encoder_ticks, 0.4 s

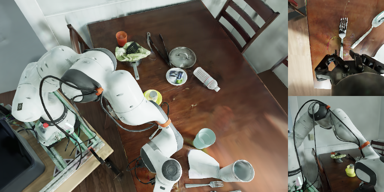R joints -43 45 -30 -108 39 142 12, 182 -590 24, 1 1 -100, 95 -32 1, 57. Camera 47 -571 1066, 33 32 -89, 71 -70 2
1556,2562,1707,818,2487,3663,2184,57

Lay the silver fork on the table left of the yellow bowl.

1548,2579,1714,826,2490,3678,2185,58
